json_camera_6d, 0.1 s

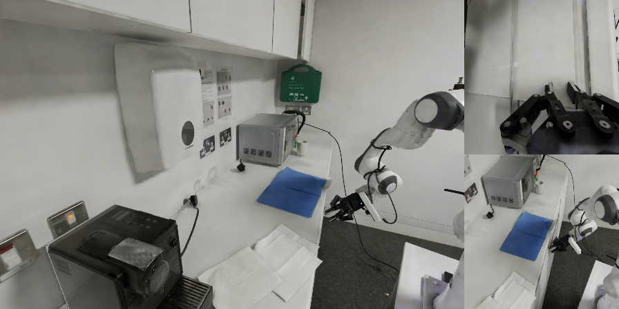R 456 290 1059, -85 52 12, -53 -85 -6, 30. Camera 563, -2 -94 -34
{"arm": {"position": [0.456, 0.290, 1.059], "rotation": [-0.067, 0.114, -0.991, -0.529, -0.846, -0.062], "gripper": 0.030}}

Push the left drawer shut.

{"arm": {"position": [0.448, 0.296, 1.069], "rotation": [-0.077, 0.107, -0.991, -0.530, -0.847, -0.050], "gripper": 0.030}}
